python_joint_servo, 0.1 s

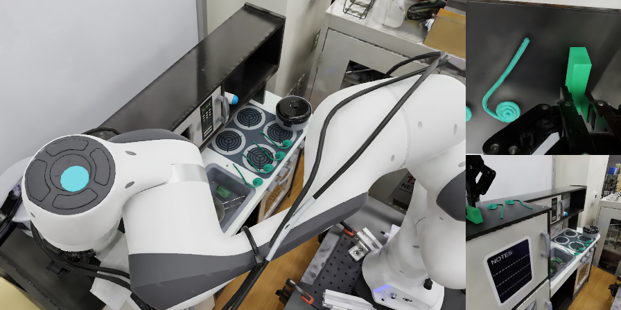R joints 22 14 26 -79 -22 106 49, 537 441 400, 36 -1 -93, 0 100 -1, 15. Camera 215 506 964, 31 -50 -81, -85 -53 0
arm.servo_j([0.383, 0.247, 0.459, -1.387, -0.379, 1.849, 0.858])
arm.gripper.move(0.015)

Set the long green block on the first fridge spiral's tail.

arm.servo_j([0.340, 0.156, 0.464, -1.419, -0.294, 1.840, 0.686])
arm.gripper.move(0.000)
